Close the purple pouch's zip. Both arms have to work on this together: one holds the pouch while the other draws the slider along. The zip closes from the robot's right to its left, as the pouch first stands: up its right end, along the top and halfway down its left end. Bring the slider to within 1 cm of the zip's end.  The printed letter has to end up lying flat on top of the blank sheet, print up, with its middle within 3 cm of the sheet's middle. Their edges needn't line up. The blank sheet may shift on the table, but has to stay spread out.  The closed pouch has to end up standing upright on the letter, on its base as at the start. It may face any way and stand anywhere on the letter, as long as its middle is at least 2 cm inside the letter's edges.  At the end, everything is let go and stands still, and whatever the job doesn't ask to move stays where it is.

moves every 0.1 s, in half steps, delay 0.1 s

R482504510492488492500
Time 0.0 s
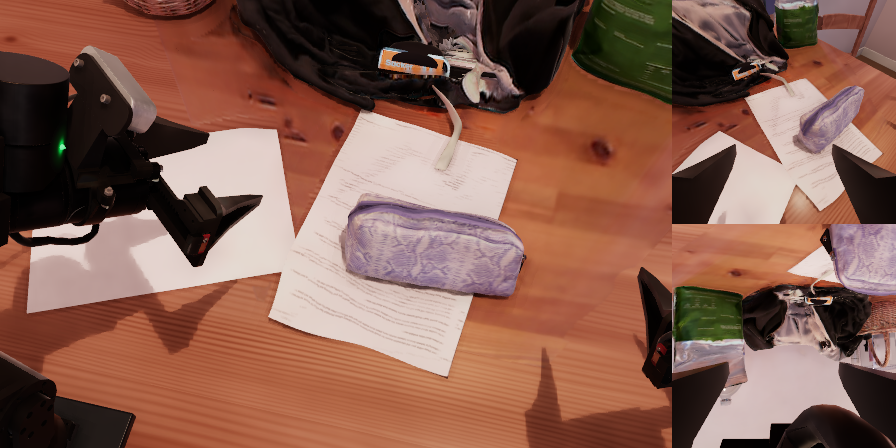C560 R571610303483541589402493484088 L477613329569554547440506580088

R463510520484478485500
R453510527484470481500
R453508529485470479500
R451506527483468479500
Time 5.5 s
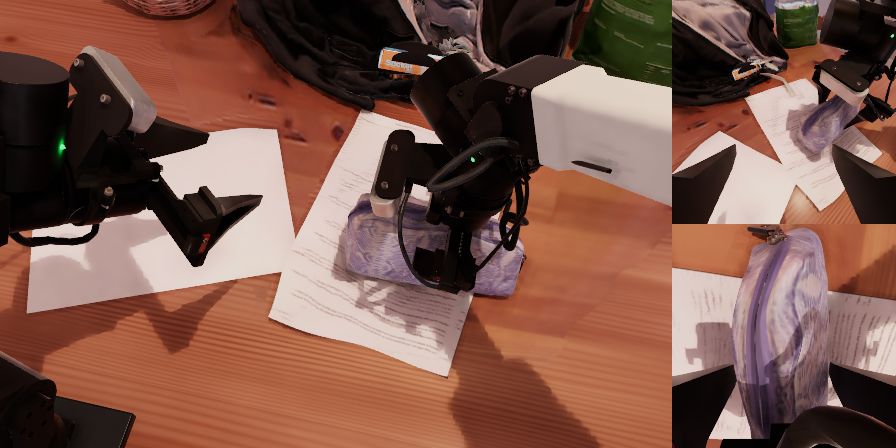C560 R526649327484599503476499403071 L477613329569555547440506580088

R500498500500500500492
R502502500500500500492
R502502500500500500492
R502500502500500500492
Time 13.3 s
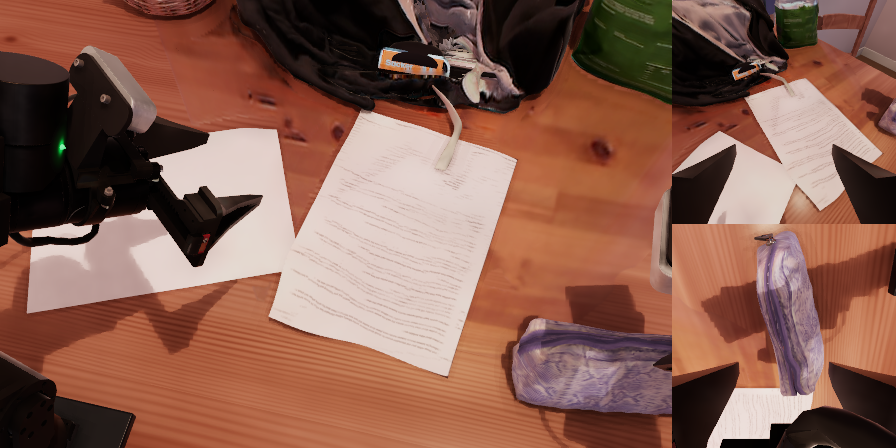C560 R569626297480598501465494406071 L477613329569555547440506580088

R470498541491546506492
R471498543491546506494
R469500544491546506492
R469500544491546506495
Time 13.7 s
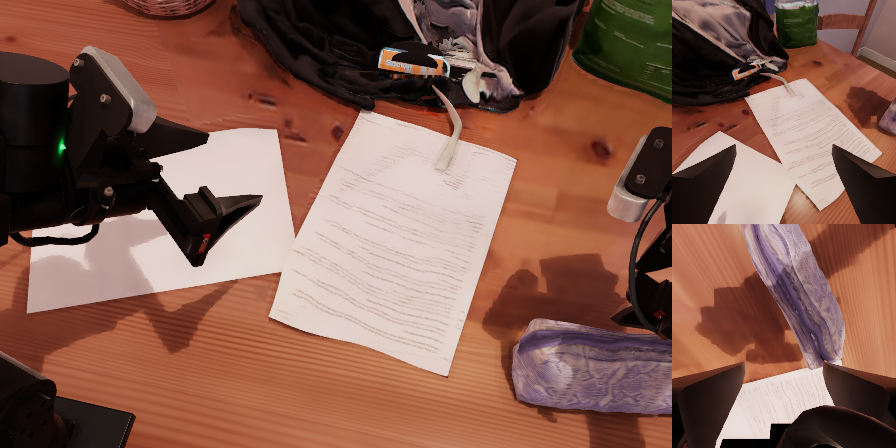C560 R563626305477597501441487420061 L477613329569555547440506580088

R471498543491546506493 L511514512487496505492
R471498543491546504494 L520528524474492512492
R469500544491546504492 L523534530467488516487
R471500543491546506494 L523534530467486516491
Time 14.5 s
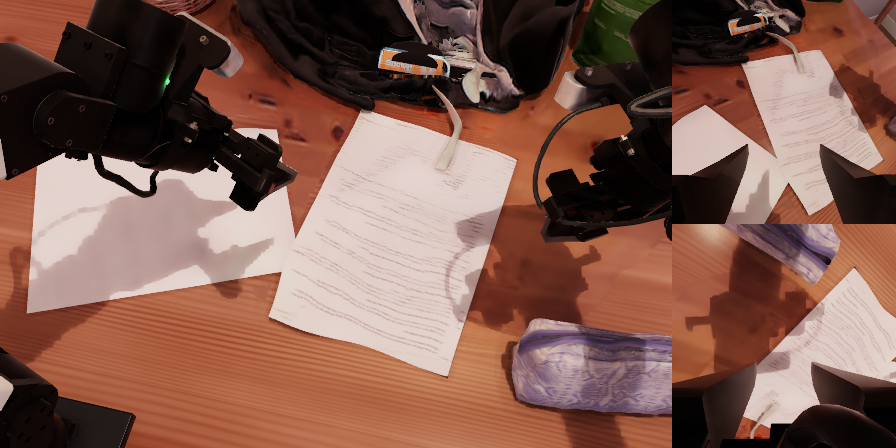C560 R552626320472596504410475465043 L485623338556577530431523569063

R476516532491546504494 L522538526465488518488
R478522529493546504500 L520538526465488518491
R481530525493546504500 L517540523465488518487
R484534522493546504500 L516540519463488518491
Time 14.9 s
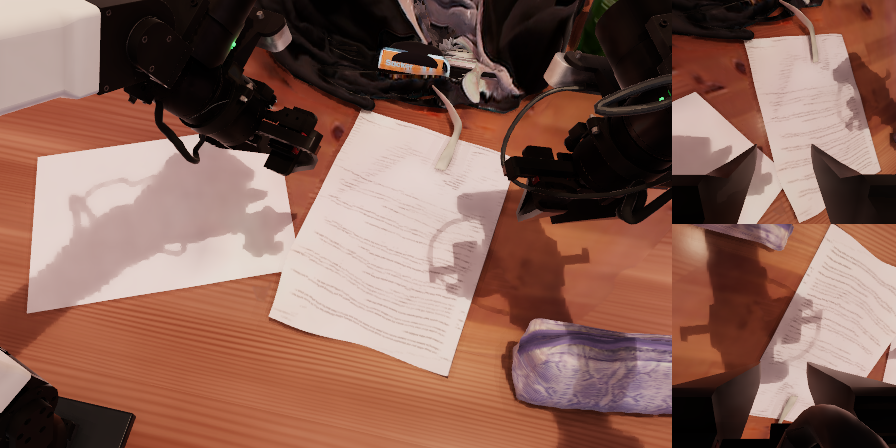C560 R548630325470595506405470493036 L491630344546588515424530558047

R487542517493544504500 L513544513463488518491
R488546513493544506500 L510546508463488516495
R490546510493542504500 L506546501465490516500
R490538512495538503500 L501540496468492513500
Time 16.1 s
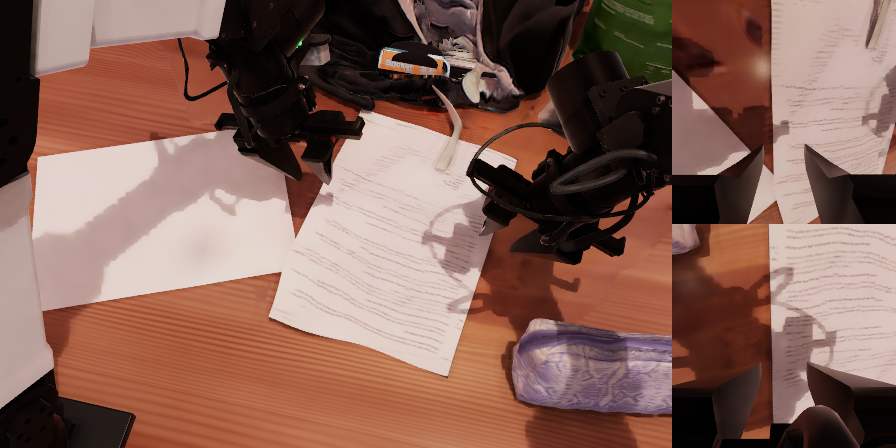C560 R543646327468594511413466536036 L494646348531594487413534536037

R503510505 L497512497
R505506503 L497508497
R505506503 L499506496
R505504505 L497506497
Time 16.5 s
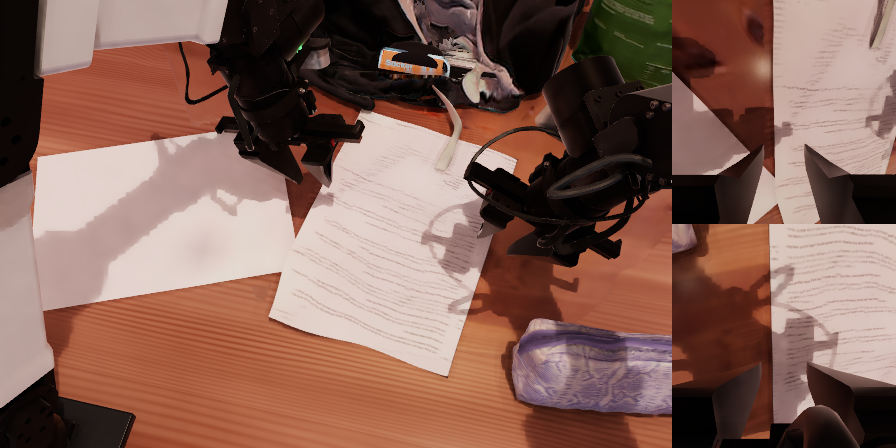C560 R542647327468594511413466536036 L494647348531594487413534536037

R505504505 L497506497
R505504503 L499504496
L500502498
hold
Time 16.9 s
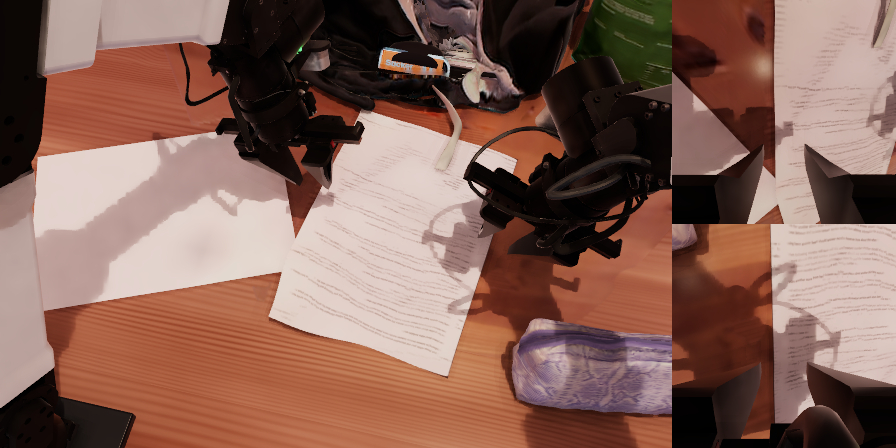C560 R543647328469594512413467536036 L494648347531594486413534536037

hold
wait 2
R498514498 L500512500
R497524497 L500522500
R496526499 L500524500
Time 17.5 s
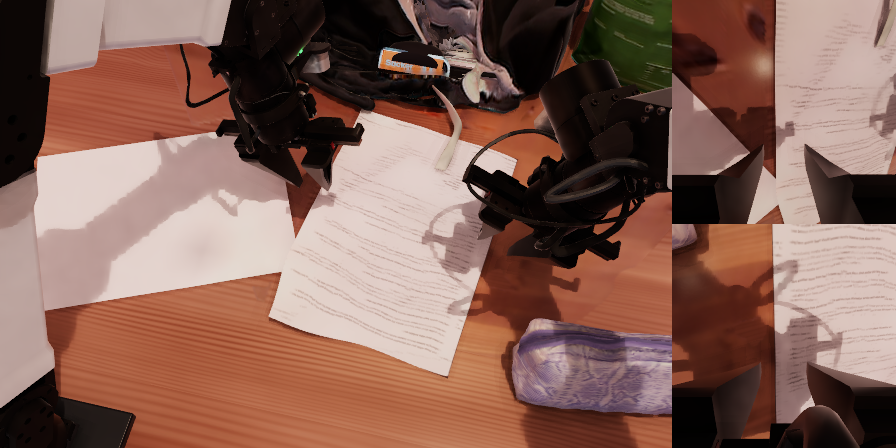C560 R543649328469594512413467536036 L494649347530594485413534536037

R498514500 L500516502
R498512500 L500512502
R500514500 L500514500
R500516500 L500514500
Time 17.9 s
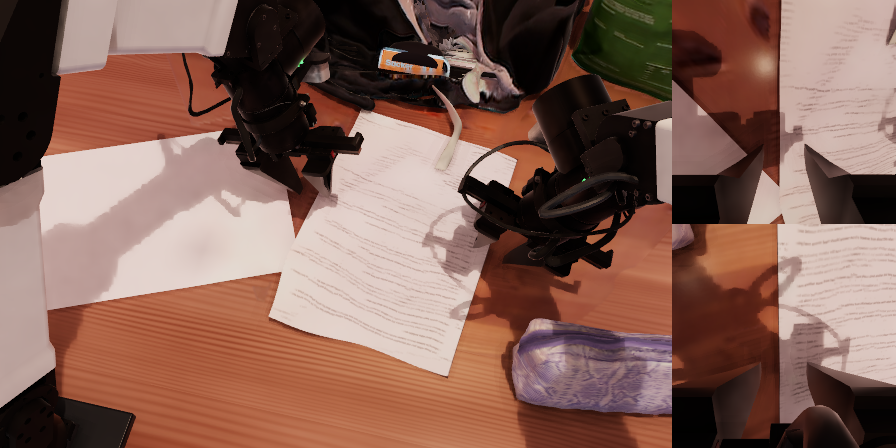C560 R542653327469594512413467536036 L494652347530594485413534536037

R500514500 L500514502
R498514502 L500514502
R500510502 L500512502
R500508502 L500506502
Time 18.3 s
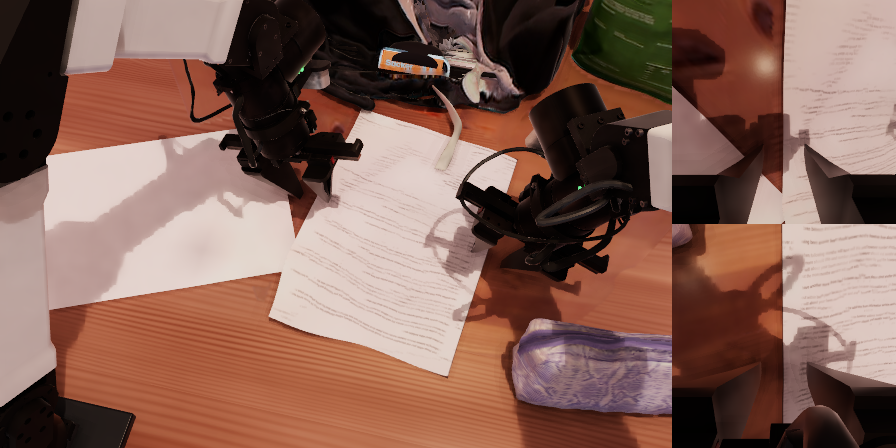C560 R542655327469594512413467536036 L494654347530594485413534536037

R500508500 L500506502
R500506502 L500506502
R500506502 L500506502
R500508500 L500506502
R500508502 L500506502
R500506502 L500504502
R500506502 L500504502
R500506500 L500506502
R500506500 L500506502
R500506502 L500504502
R500506502 L500504502
R500506500 L500506502
R493504504 L508504498
R485502507 L515502495
R479502507 L523502493
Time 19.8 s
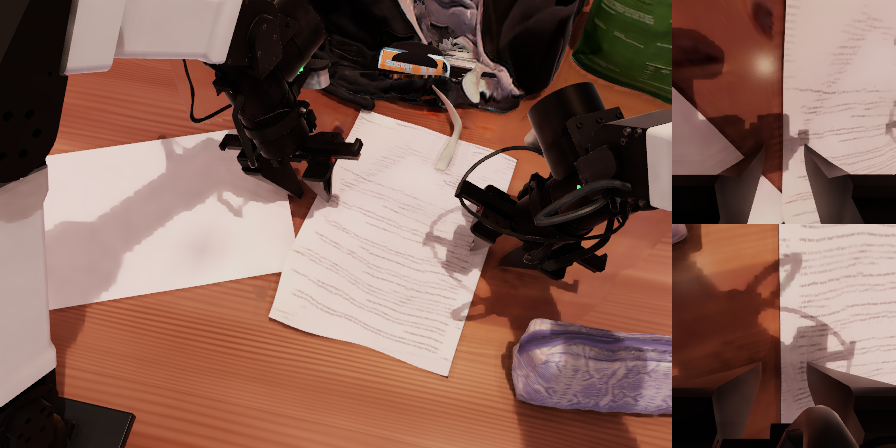C560 R542655328469594512413467536036 L494654347531594485413534536037

R479504505 L522502489
R477504505 L520502487
R477504505 L520502487
R484504501 L514502489
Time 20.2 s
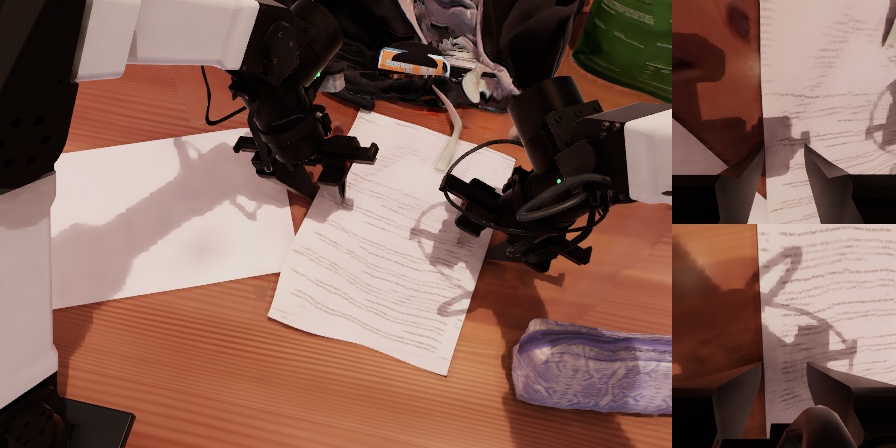C560 R539655330470595513413468537036 L498655346530594487413533537037

R484502500 L514502489
R484496500 L514494489
R484490500 L514488489
R479486490501496506500 L509486477497502495500
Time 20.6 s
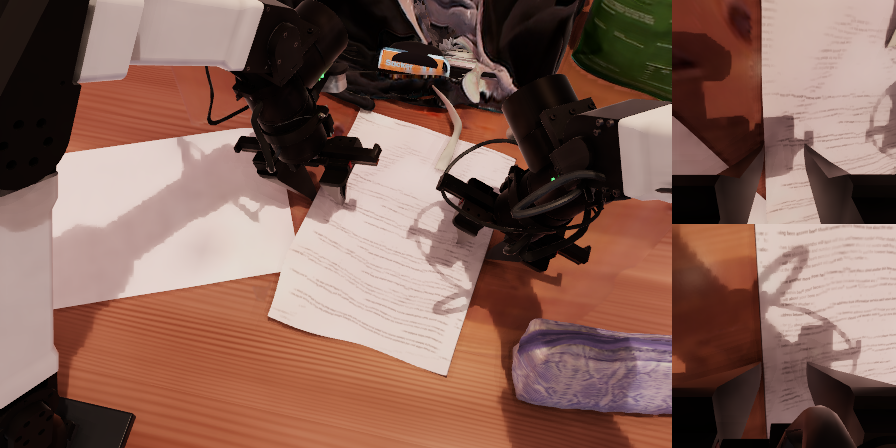C560 R539655330472595512412470537036 L498655346528595488412531536037

R477482478499498506500 L505482468495502495500
R470474474499498506500 L499474466495500495500
R469466480501498506500 L497466470497500495500
R464456487502498508500 L492454475496500493500
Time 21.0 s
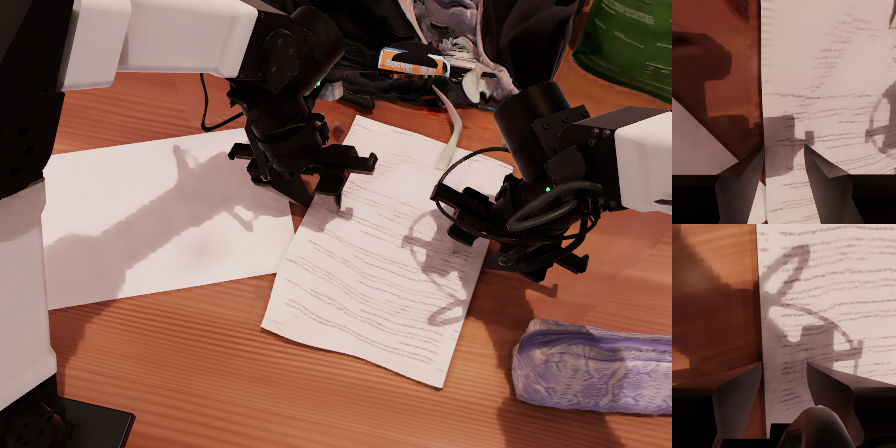C560 R537653326473596511412471537036 L496653342528595487412530536037

R459450492502498508500 L487448480496500493500
R469462497502498508500 L495462485496500493500
R480478500502500508500 L505478487496502493500
R484484501502500508500 L512488489496502493500
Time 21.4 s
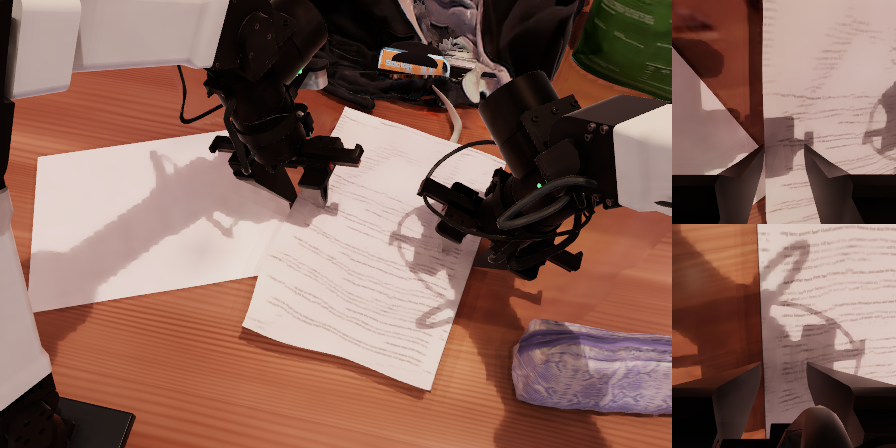C560 R533648324473596511412471537036 L493648341528595488412530536037

R484484501502498508500 L512486489496502493500
R484484503502498508500 L512486491496502493500
R486486503502498508500 L512486491496502493500
R486488501502498508500 L512488491496502493500
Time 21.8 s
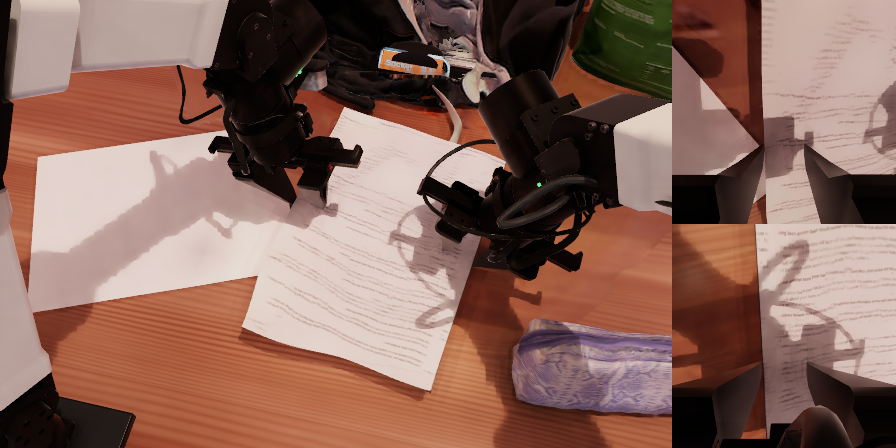C560 R533648324473596511412471537036 L493647340528595487412530536037

R486490501502498508500 L513490493496502493500
R486492503501498506500 L513492493497502495500
R486494503501498506500 L513494493497502495500
R488496503501498506500 L513496495499500494500
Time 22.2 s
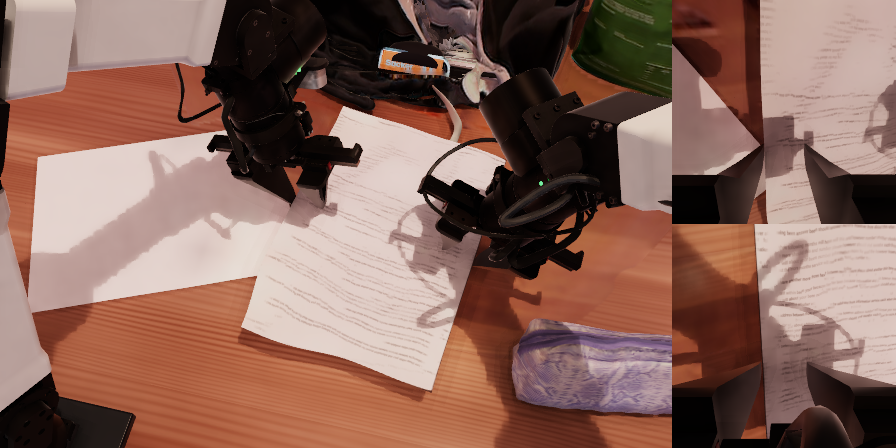C560 R533647324473596512412470537036 L492646340528595487412531536037

R488496503501498506500 L513496495499500494500
R488496503501498506500 L513496495499500494500
R490496502 L511498495497502495500
R488496503 L511498495497502495500
R488496503 L511498495497500495500
R490496502 L511498495497500495500
R490496502 L511498495497500495500
R488496503 L511498495497500495500
R488496503 L511498495497500495500
R461496509 L482498500497500495500
R429496513 L452498506497500495500
R431496513 L454496506499502494500
R434496516 L454496504499504494500
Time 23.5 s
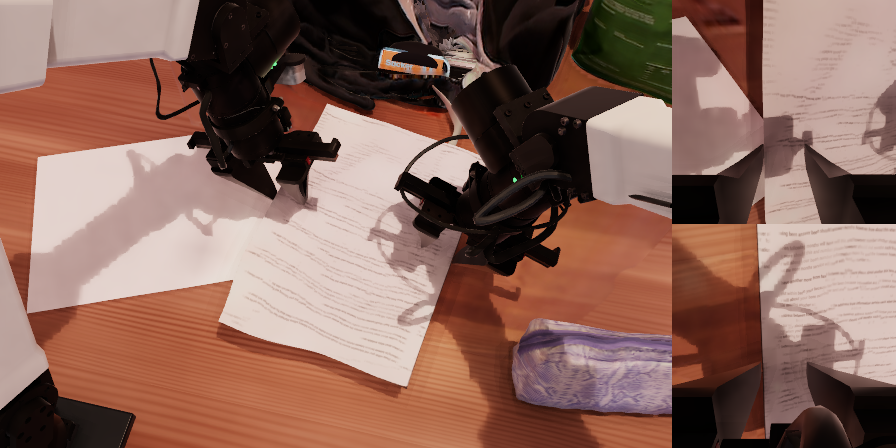C560 R526647325472595510412470537036 L486646342528595487411531535037

R427496522 L446498506497504495500
R435496520 L453498502497502495500
R434496518 L453498500497504495500
R427496524 L443496500495504495500
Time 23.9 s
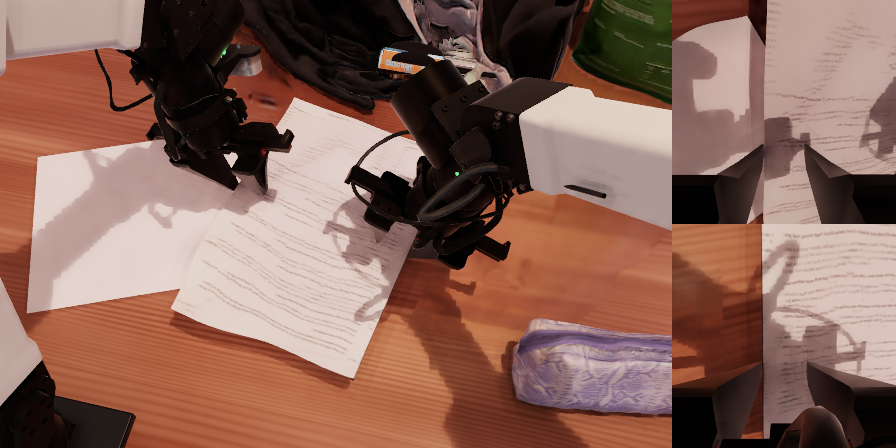C560 R514648327471595509412470537036 L475646345528595489412530536037

R435496522506500501500 L450498497493502495500
R437496522506500501500 L451498492493502495500
R430496528508502500500 L443500494493502495500
R438498526508502500500 L451500490491502496500
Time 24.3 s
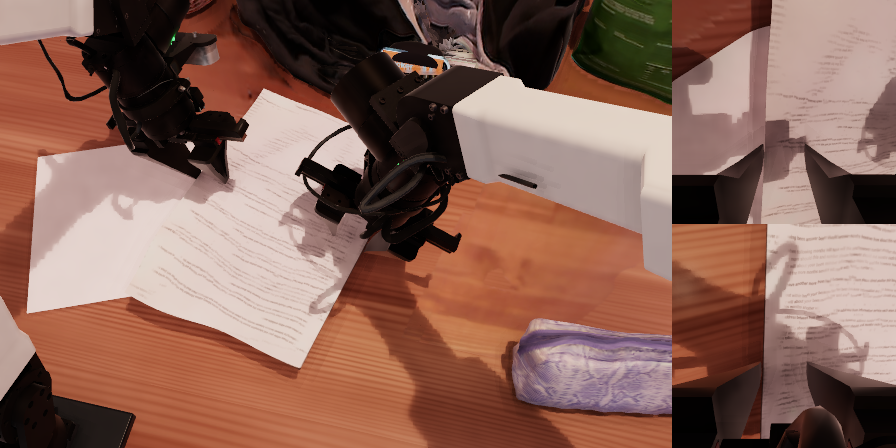C560 R502648329471595508412470537036 L463646349529595491412530536037

R438498526508502500500 L448500489491504496500
R433496531508502500500 L440500489489504496500
R440498527510502498500 L449502482487502497500
R442500527510502498500 L449504481487502497500
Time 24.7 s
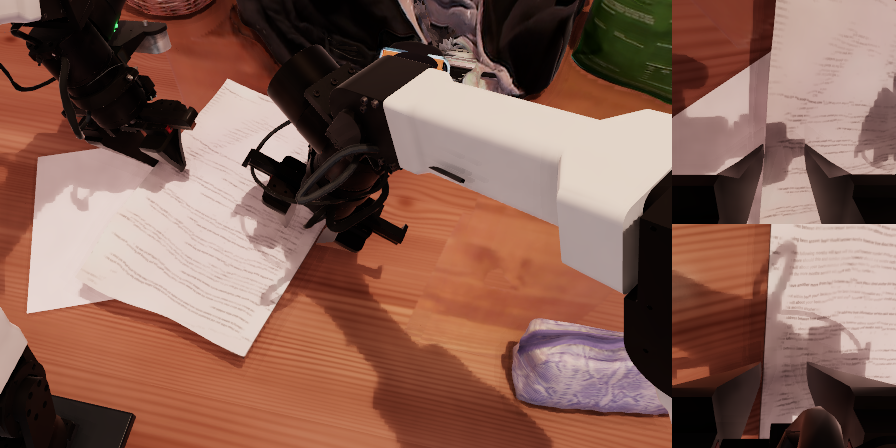C560 R490648331470595508412469537036 L451645352530595493412530537037

R435500531510502498500 L439504483485502497500
R443500529510502498500 L448504479485502497500
R451502527510502498500 L453506473483504498500
R455504530510502498500 L455508471483504498500
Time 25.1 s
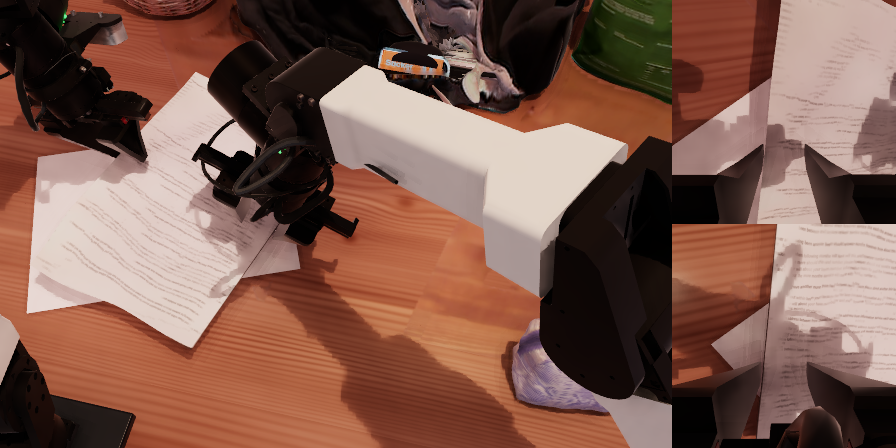C560 R478648333470595507412469537036 L440645355530595494412530538037

R457504530510504498500 L458508468481502498500
R475504526509504496500 L476506464481502498500
R485512524511504495500 L485516460479502498500
R489518525511502495500 L487522460479502498500
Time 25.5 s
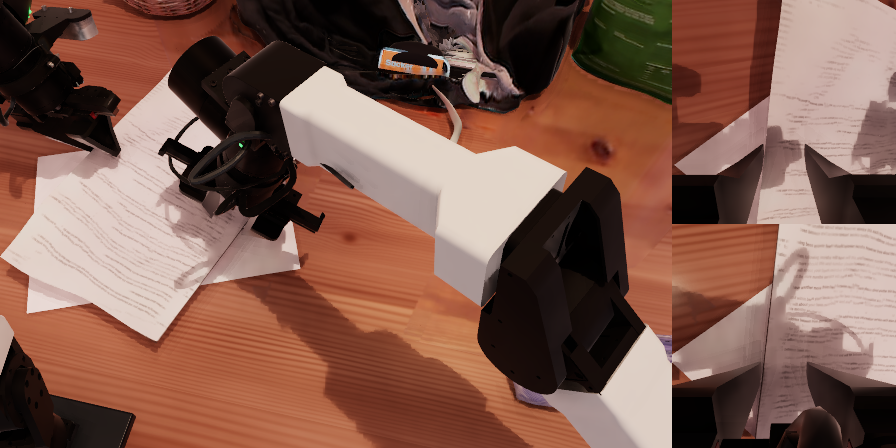C560 R470648334469595507412469537036 L433646357531595495413530539037

R489520527511502495500 L488522462480500500500
R496514528514504497500 L493516460482500500500
R501514524514504497500 L499516459482500500500
R502514526514504497500 L499520459482500500500
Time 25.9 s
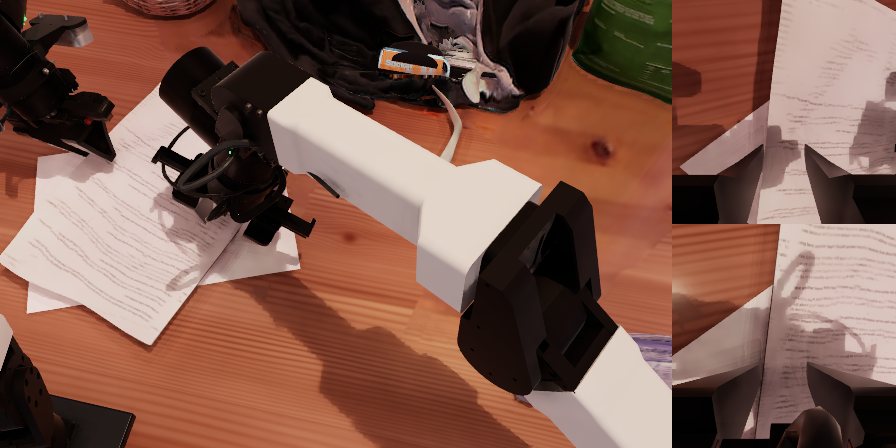C560 R468652334470595506412470537036 L431648357531595494413531539037

R503512530514504497500 L500522461482500500500
R503512530514504497500 L500524461482500500500
R504516530514504497500 L500522461482500500500
R504514530514504497500 L500516461482500500500
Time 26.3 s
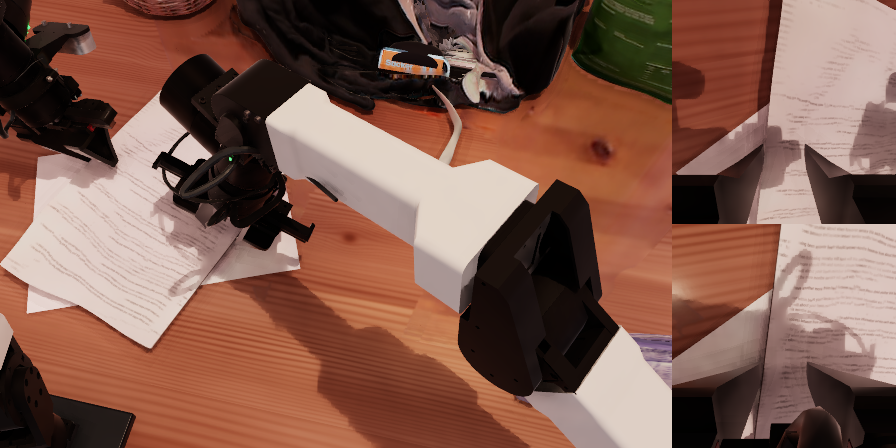C560 R468653334470595505412470537036 L431651357531595494413531539037

R504506530514504497500 L502510461482500500500
R504500530514504497500 L502508461482500500500
R504500530514504497500 L500506461482500500500
R504500530514504497500 L502506461480500500500
R504502530514504497500 L501508459480500500500
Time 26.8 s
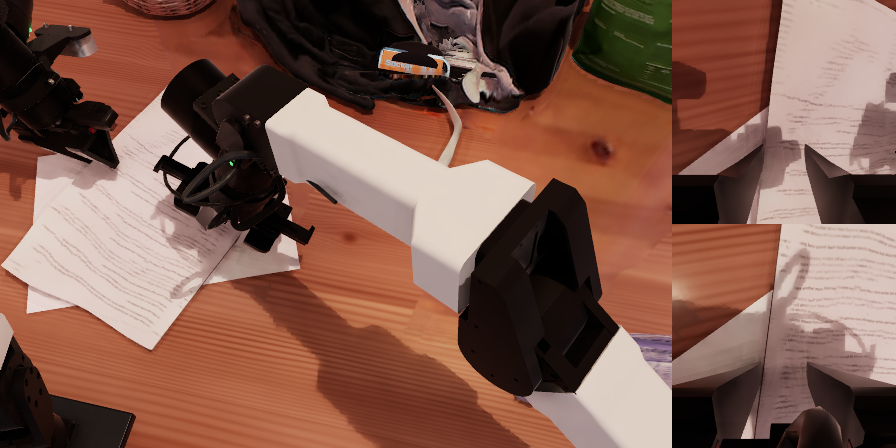C560 R468654334470595506412470537036 L431652357531595494413531539037

R503502524512502499500 L500504463482500500500
R501500524512502499500 L500504463484500500500
R501498524510502500500 L502504463484500501500
R501500524510504498500 L503504465484500501500
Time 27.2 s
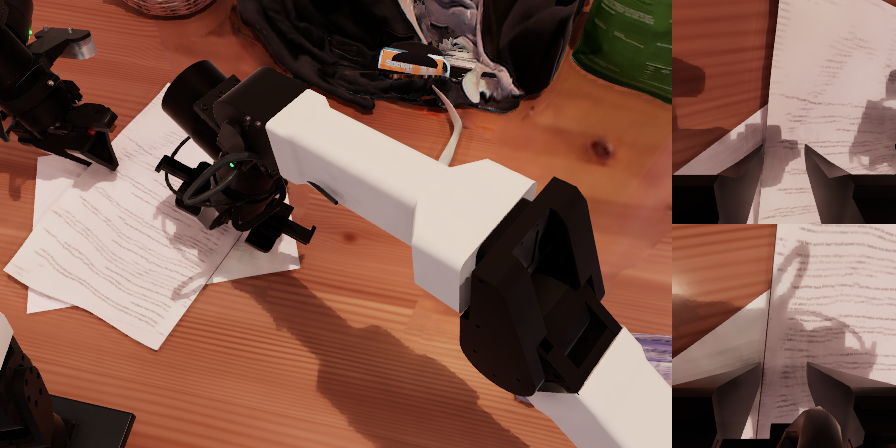C560 R468655335471595507412470537036 L431652357531595493413531538037

R501500522510502500500 L503502469486500501500
R501500522510502500500 L503502469485500499500
R501498522510502500500 L504502471485500499500
R500500520510502500500 L504500471485500499500
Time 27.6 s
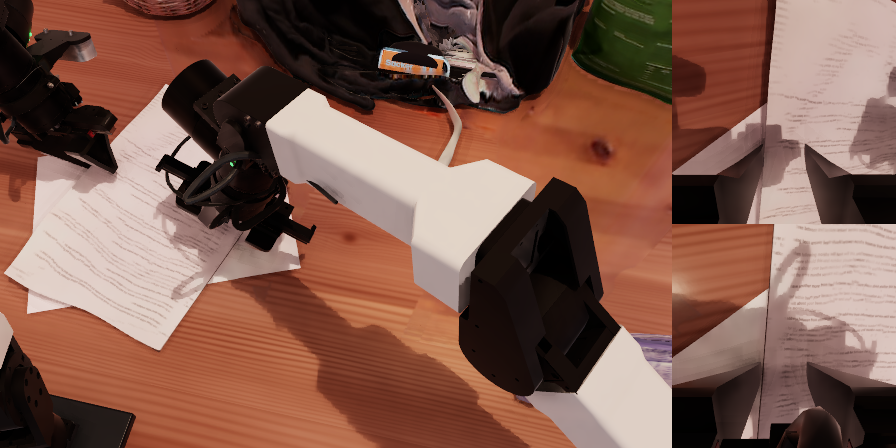C560 R468655335471595507412470537036 L430652356531595493413531538037

R500500520510502500500 L503500469485500499500
R500500520510502500500 L505502468485500499500
R501500522510502500500 L504502472487500499500
R501498522510502500500 L505500474487500499500
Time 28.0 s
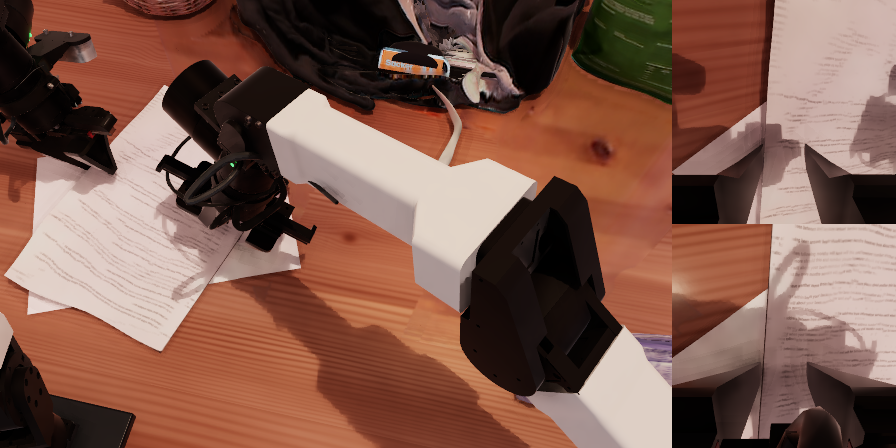C560 R468655335471595507412470537036 L430652356530595492413531538037

R501498522510502500500 L505500474487500499500
R501498522510502500500 L505500474489500498500
R501498522510502500500 L505502476489500498500
R501500522510502500500 L505500476489500498500
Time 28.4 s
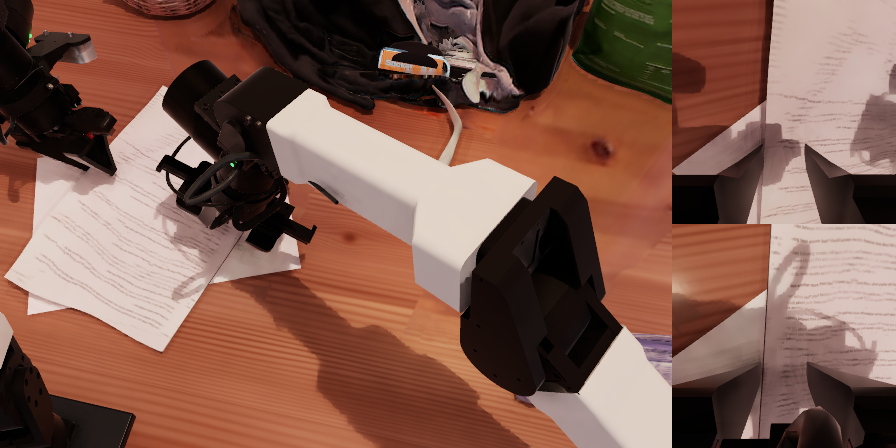C560 R468655335471595507412470537036 L430652355530595491413531538038

R501500522510502500500 L507500478489500498500
R499498523510502500500 L507500478489500498500
R499498523510502500500 L505500478489500498500
R500500520510502500500 L505500478489500498500
R500500520510502500500 L507500478489500498500
R498498521510502500500 L505500478489500498500
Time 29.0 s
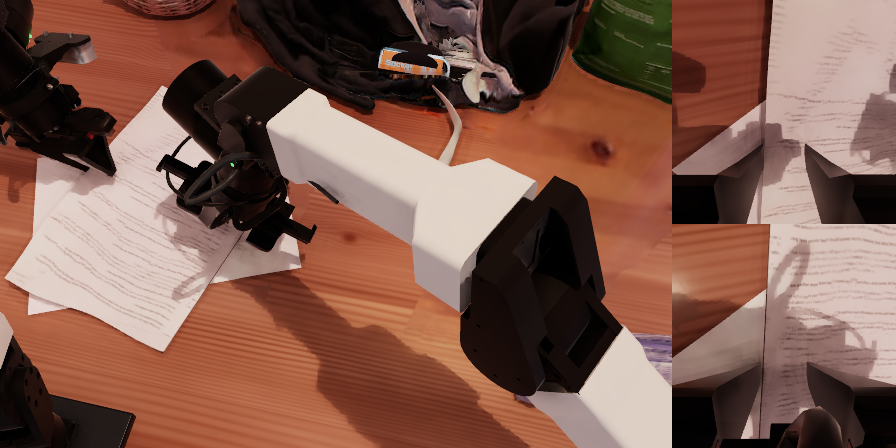C560 R468655335471595508412470537036 L430652355530595491413531538038

R498498521510502500500 L505500478489500498500
R500498520510502500500 L507500478489500498500
R500500520508502500500 L507500478489500498500
R512500516508502500500 L494500483489500498500
R523498511508502500500 L483500487489500498500
R532498507508502498500 L474500493492500500500
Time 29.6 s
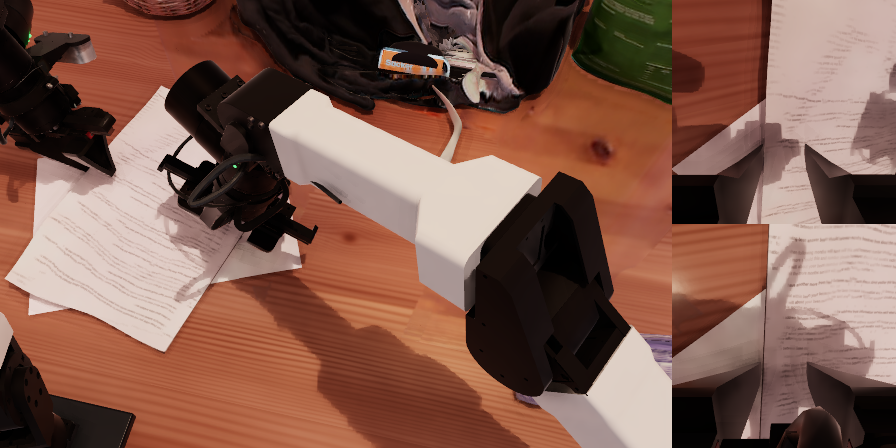C560 R469655335469595509413468537036 L430652355532594489413533537038

R540498504507502494500 L462500502
R543474501504502491500 L456472505498502509500
R549452500501504487500 L450446507499502513500
R570430501509492484500 L478424493508510508500
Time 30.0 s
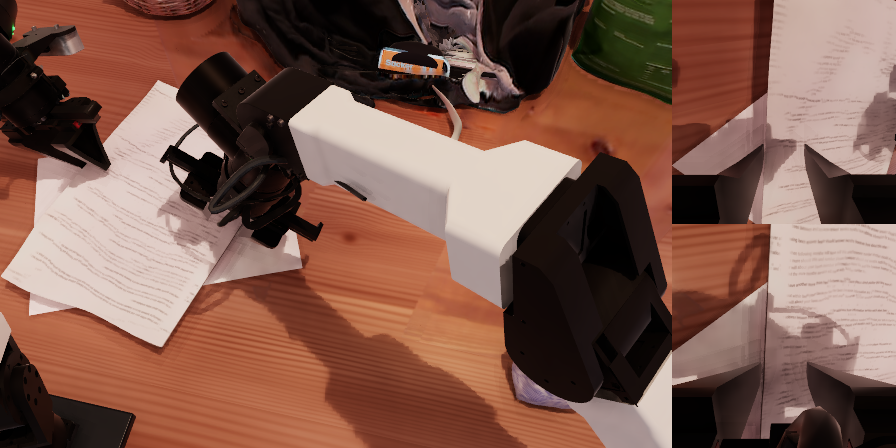C560 R469648335463592512415461534036 L429648355538591486416541535037

R587420504517480482500 L507414478516518500500
R595438504518476482500 L526440470520520498500
R599464505516478480500 L530474467516518500500
R591484503512482481500 L521492473515516505500
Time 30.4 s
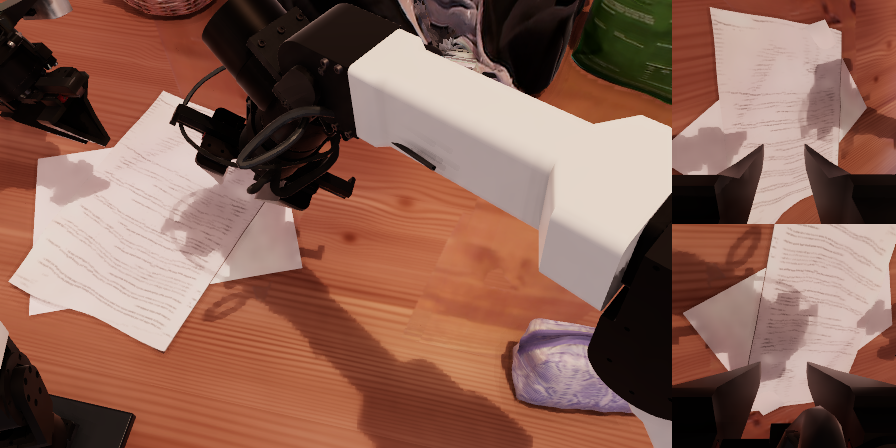C560 R477630335459589517412456518036 L437633351547588491424545546037

R595494502513482483500 L522502479519514504508
R602504498513482485500 L527510476519514504508
R606508499515482484500 L533514474519514504505
R580512503511490485500 L508512492516508509500
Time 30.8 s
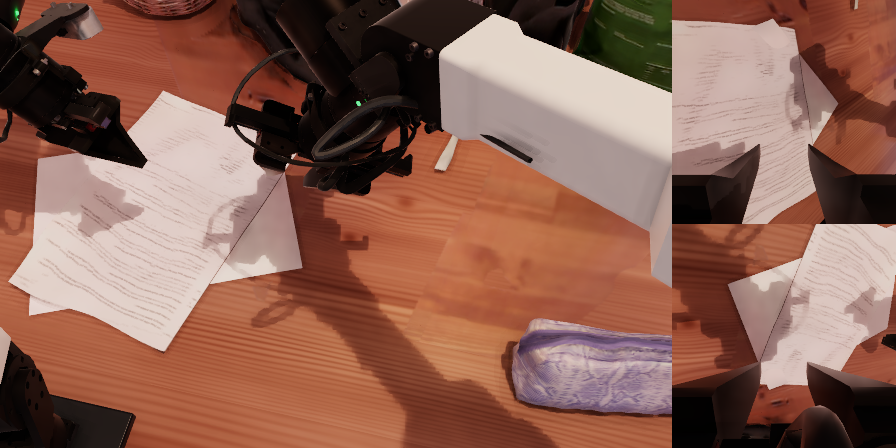C560 R490625335456588520411455501036 L449631343554584493433548557044

R580512501509490486500 L507512494516506509506
R593514494509486486500 L519516486520508508506
R608510497511484485500 L534514478521510504500
R582514500509490484500 L514514497518504508500
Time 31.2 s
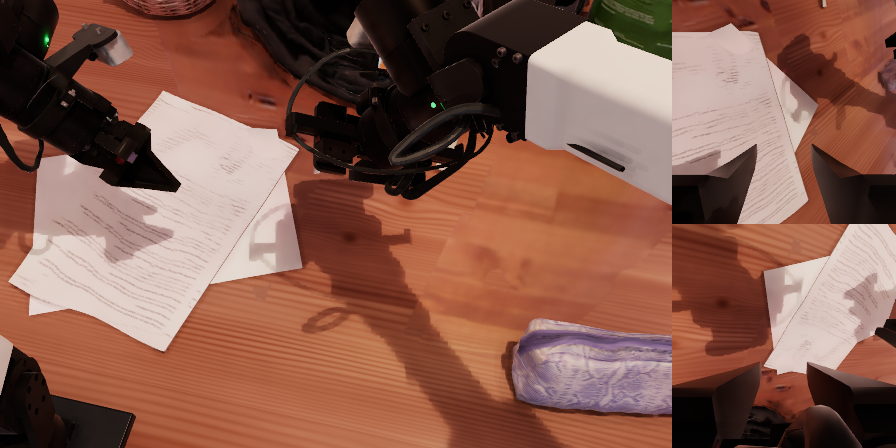C560 R501623335453585524412454488036 L458632337560580494441548565050

R579516495507488484495 L512514499518504508506
R592516490507484486495 L525516491520506506506
R607512493510484488500 L535514484521508502500
R580516493507490486500 L516514500520502506500
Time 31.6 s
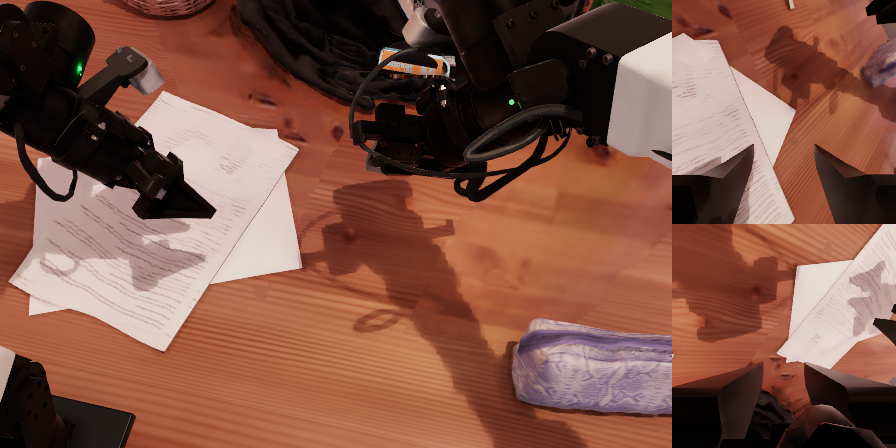C560 R513621335450583526414456474032 L468632330565576494450548572055

R576516490505488487500 L517514504522502505506
R587516487505484487500 L530514497524504505506
R604514489508484488500 L541514493525504501500
R577518485503488487500 L521512510522498505500
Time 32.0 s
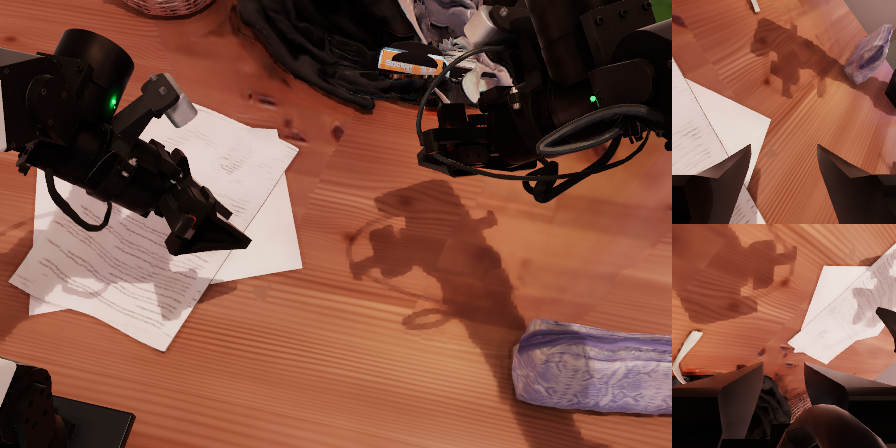C560 R525619336446579529418458462032 L477633323570571494459547578061

R573518480501486487500 L523510513523498503506
R586516479503484487500 L536512504525500501506
R602516480506484489500 L547512500528502498500
R571518478500488490500 L529508518525496501500
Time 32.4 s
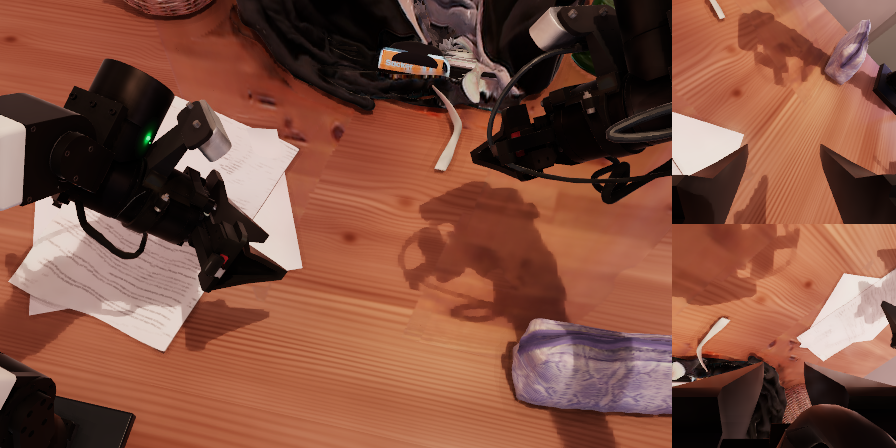C560 R537618336444577530422463449032 L487634316574567492469545584066

R569518477498486490495 L529506522527492500506
R581516476500482490495 L542508513528494498506
R595514477504482489500 L554508511532496495500
R566516473498486492500 L535504527528490498500
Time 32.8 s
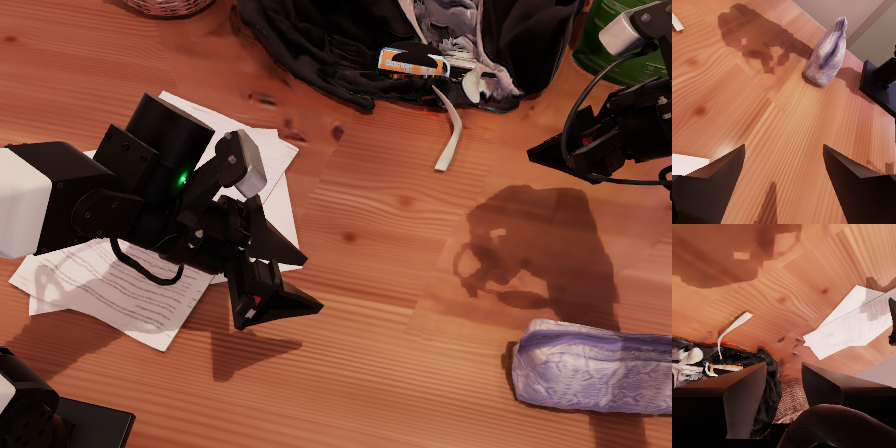C560 R549617336441574531428468439028 L496635309578562489479542588072

R561516472496486493500 L537502529528488496506
R574512474499482494500 L549504520529492494506
R590512472501480494500 L561504515531494491500
R561514468497486495500 L541498530527488492500
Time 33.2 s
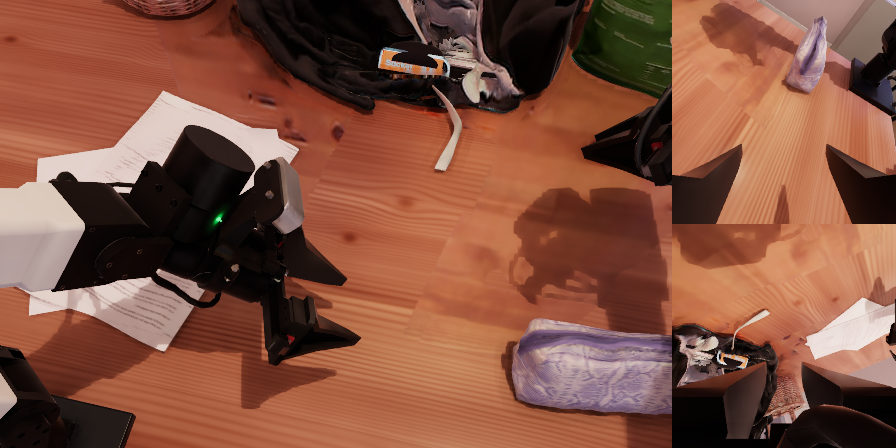C560 R561615336438572531435474429028 L505637303580558487488537592077

R526516468497484495500 L546496531528486490507
R508516470497480497500 L558498520530488487507
R508518472500480498500 L569496516532490485500
R508518472493488497500 L548490532526484488500
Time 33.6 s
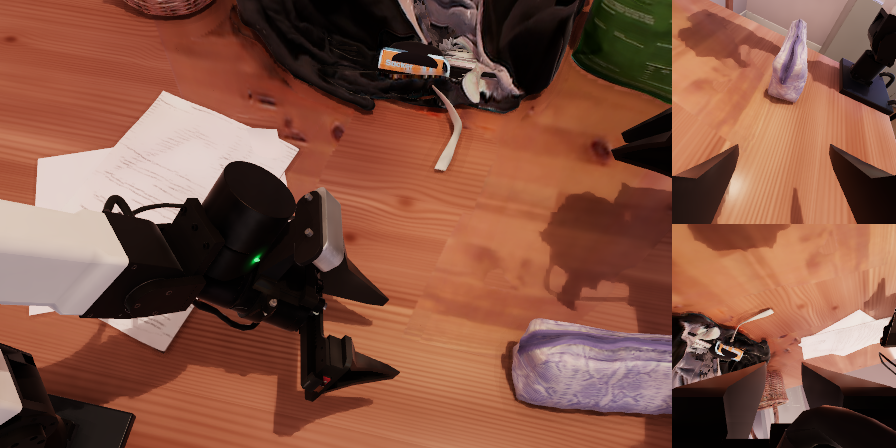C560 R565615336435570529444482419028 L514638297583554485497531595084

R509516474495486497500 L551494536527486484500
R511516473500480498500 L566500529529490481500
R508516472500480498500 L565498527528490479500
R506516472500478498500 L561502536532490477500
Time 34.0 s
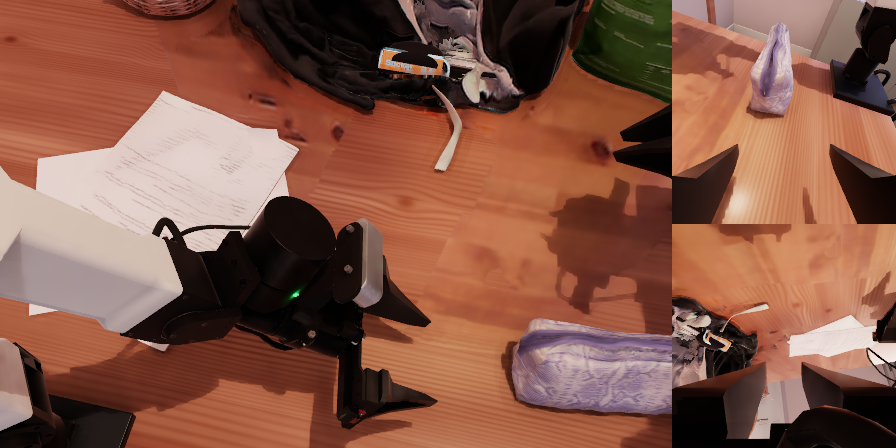C560 R565615336431567527454489412028 L523641293586549483506524597084

R508516472500478498500 L556510543532490477500
R508516470498480498500 L551508544530490477500
R506514470491488498500 L537494545523486483500
R506514472491492498500 L530494545521484483500
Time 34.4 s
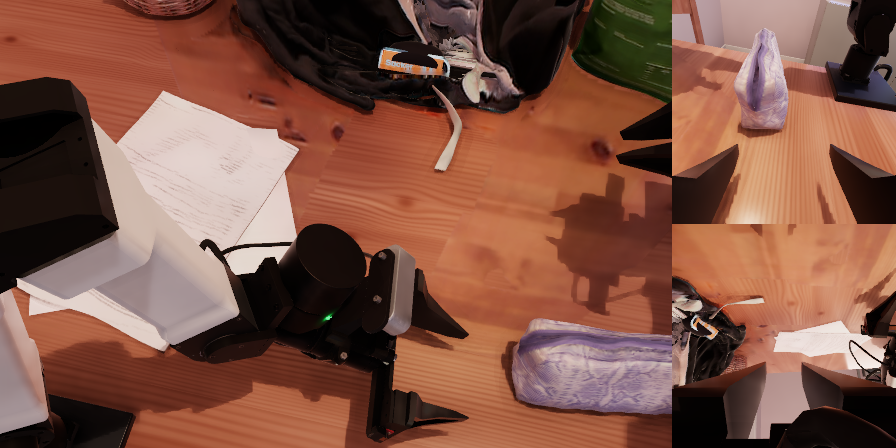C560 R566615336428565524467498406028 L531646291589542480515515598084

R506514472491492498500 L530500545519486486500
R508516472489492498500 L528502543519486486500
R508516472487492499500 L526496543517484486500
R506514472487494499500 L524496544516482488500
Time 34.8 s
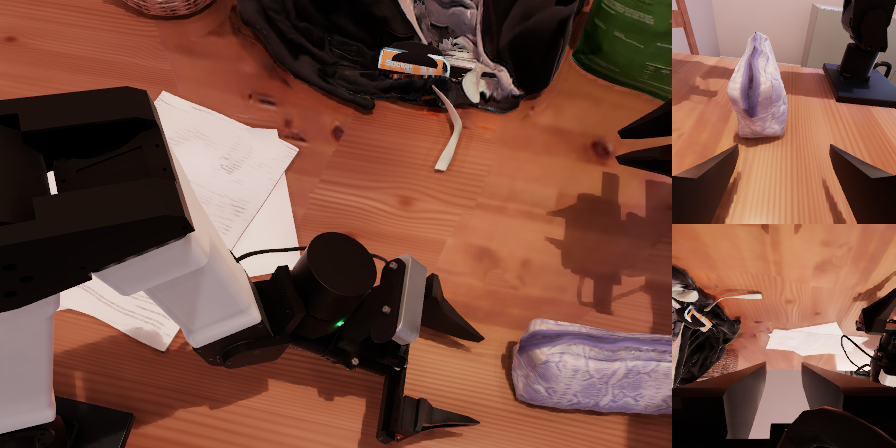C560 R565615336426563523473502404028 L534648291590537478519510598084

R506514470487494497500 L524496546516482488500
R508514472487494497500 L522498544516484488500
R508514472487494499500 L522498544516484490500
R508514470485496499500 L518494545514482491500
